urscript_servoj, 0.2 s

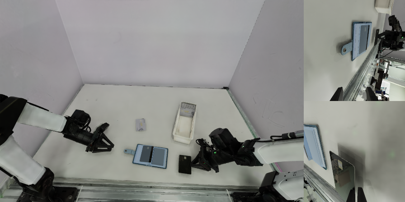R joints 45 73 17 2 -22 62, 141 -167 30, 11 65 -75, -13 -74 -66, 2. L joints -12 89 29 -15 61 -18, 191 207 65, -8 -88 -47, -3 -47 88, 30. Camera -183 19 664, 76 0 -65, 2 -100 2
servoj([0.7922, 1.2782, 0.2937, 0.0329, -0.3889, 1.0873]) # right
rq_move(250) # right
servoj([-0.2123, 1.5572, 0.5114, -0.2693, 1.0660, -0.3065]) # left
rq_move(175) # left

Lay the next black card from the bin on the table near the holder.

servoj([0.7907, 1.3011, 0.2600, 0.0871, -0.3901, 1.0860]) # right
rq_move(223) # right
